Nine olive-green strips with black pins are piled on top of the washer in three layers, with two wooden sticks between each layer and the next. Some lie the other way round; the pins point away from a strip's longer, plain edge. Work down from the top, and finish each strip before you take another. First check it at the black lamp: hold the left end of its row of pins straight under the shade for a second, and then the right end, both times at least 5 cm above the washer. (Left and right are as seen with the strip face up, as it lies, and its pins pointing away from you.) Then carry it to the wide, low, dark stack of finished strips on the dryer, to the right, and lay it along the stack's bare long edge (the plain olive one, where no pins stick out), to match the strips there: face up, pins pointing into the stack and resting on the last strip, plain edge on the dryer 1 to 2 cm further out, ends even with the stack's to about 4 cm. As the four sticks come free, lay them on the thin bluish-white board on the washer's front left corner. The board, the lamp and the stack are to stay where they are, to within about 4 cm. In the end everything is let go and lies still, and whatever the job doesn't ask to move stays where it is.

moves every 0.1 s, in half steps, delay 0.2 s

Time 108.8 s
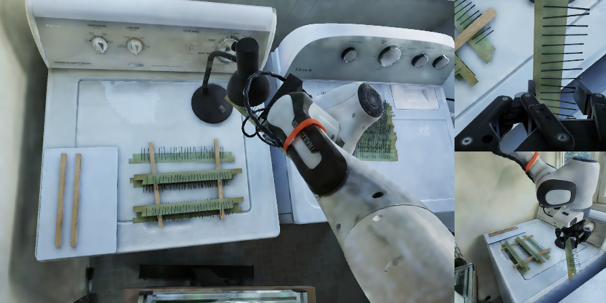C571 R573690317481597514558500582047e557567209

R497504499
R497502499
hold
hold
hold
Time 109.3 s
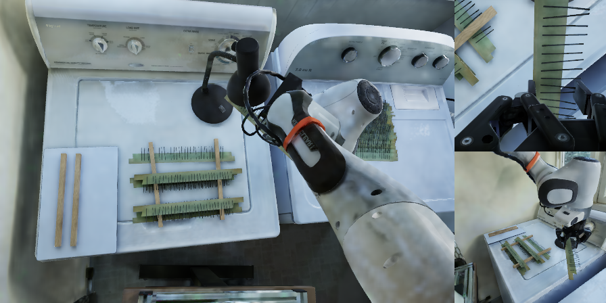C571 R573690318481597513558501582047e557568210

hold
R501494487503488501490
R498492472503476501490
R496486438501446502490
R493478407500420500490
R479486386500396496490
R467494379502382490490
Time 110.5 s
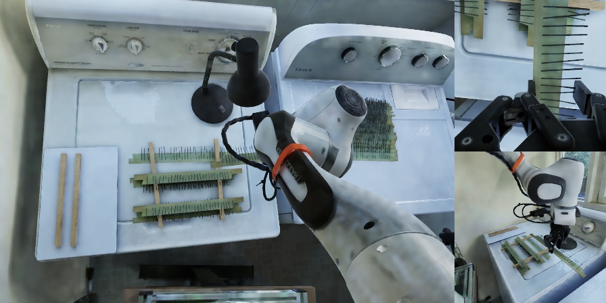C571 R565693298492600495467502594047e556565202

R400514541528380479490
R419500548526396484490
R433496550521410488490
R455496540516432493490
R468496532512450497490
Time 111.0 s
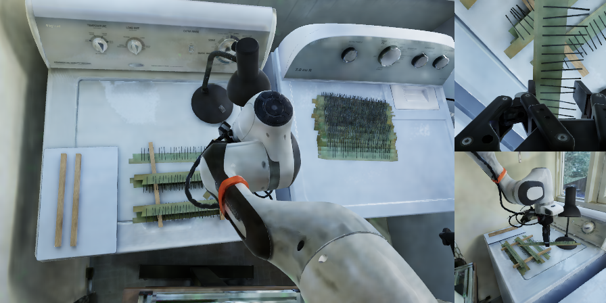C571 R546695306506599509414501551048e552565202

R481498522508468499490
R489500514506480499490
R493502510504486500490
R493504508504488500490
R494504507504490500490
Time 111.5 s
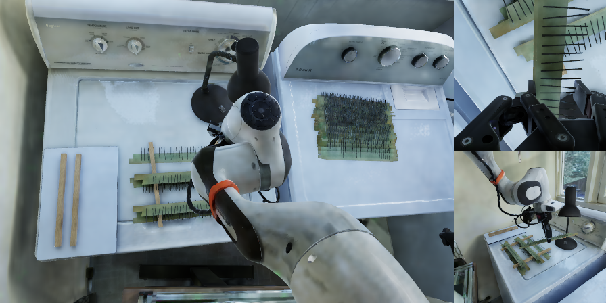C571 R543694309506599514406501535048e551565202

R494504507504492500490
R495504504503494501490
hold
hold
hold
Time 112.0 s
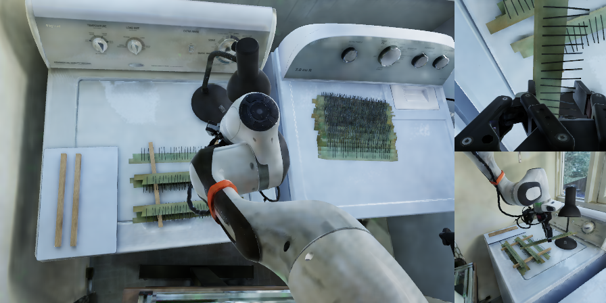C571 R542695310506599516405501531048e551565203

R503500497
R502500495
R500500496
R498498496
R498498496
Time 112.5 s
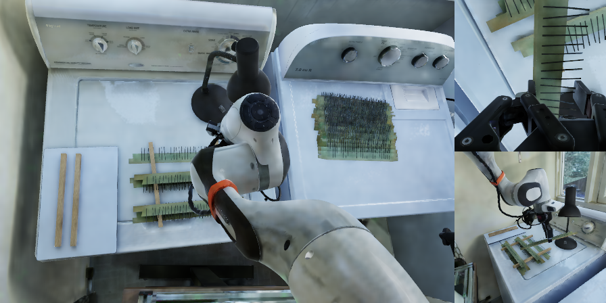C571 R542695310506599516405501531048e551565203

R497498497
R499498498
hold
hold
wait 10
R518500496498504501490
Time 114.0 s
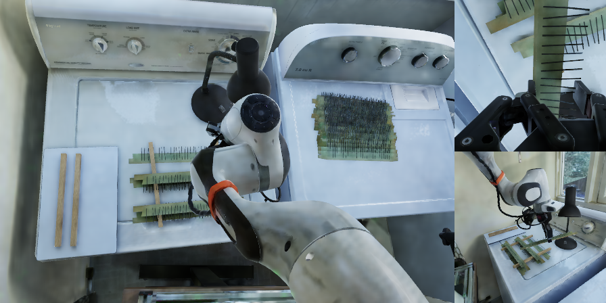C571 R542695310505599516405500531048e551565203

R536500492498508501490
R582502483495520502490
R622502473492528501490
R660504469491538504490
R678504467489544505490
R685506473491548509490
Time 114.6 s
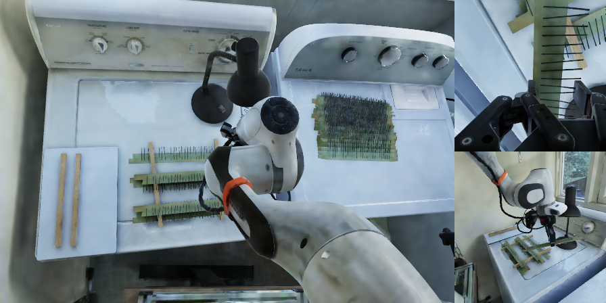C571 R558695307505599513410499543048e554565202

R684510480492548510490
R682512494494550511490
R684518509496552511490
R686526523496552511490
R688534531499554512490
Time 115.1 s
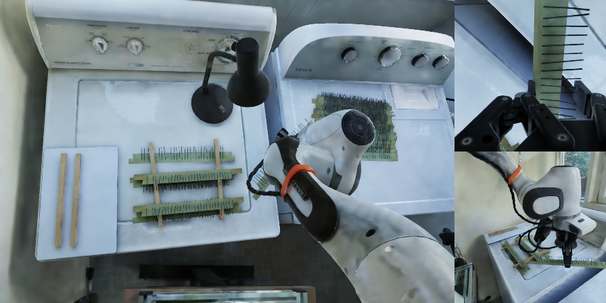C571 R594696302502599511429494570048e561566203

R690538537499554512490
R692540540500554511490
R693540544500554511490
R694540546502554510490
R688540546502550510490
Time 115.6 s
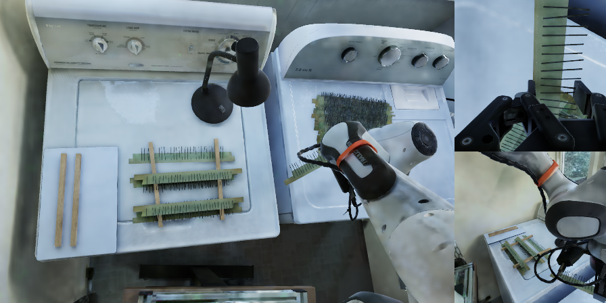C571 R629699304499599515460486590048e569572214

R681542545502548510490
R655540542501544508490
R635538540501540508490
R598532537501530506490
R570528534498524505490
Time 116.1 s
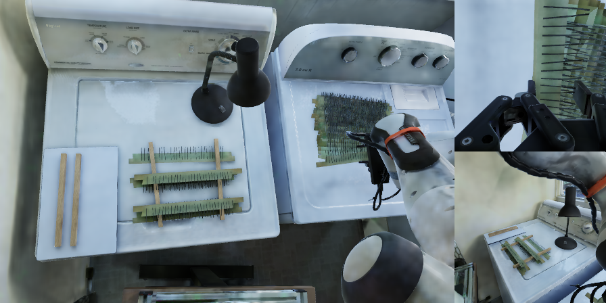C571 R661702307500598521489479597048e581582225

R541522528497516503490
R520518524495510504490
R508516518495506504490
R505514515495506504490
R506514513495506502490
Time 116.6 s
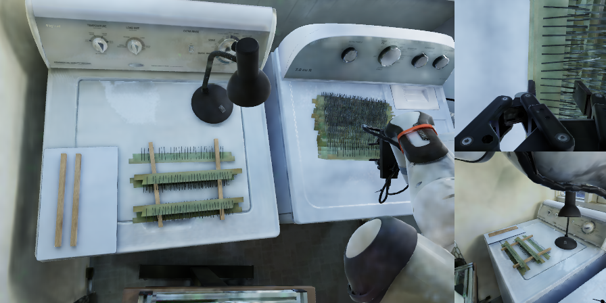C571 R669704310501597523496477597048e586587229

R505514511495506502490
R506514508495504502490
R506512504
R505506502
hold
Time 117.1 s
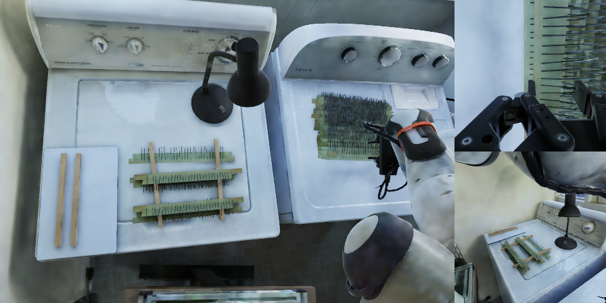C571 R669706312499598522499478598048e586589230

hold
R498496496
R498496495
R496498495
R496498495
